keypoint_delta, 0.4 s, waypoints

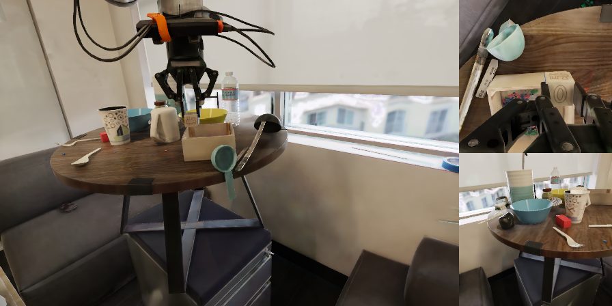R -93 102 530, -1 100 0, -100 -1 0, 30. Camera 231, -2 36 93, 100 5 0

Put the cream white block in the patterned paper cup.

R434452547473500500532501500
